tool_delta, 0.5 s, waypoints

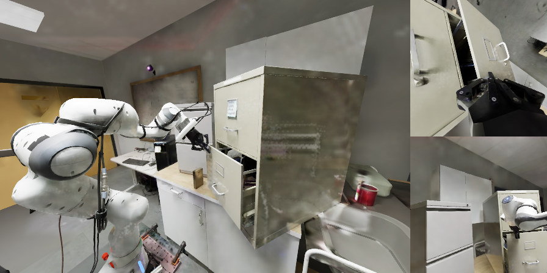R 9 246 691, 66 73 -17, -75 67 0, 0. Camera 651, -1 23 97, 100 5 0

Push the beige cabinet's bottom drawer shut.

R458448539507497496500
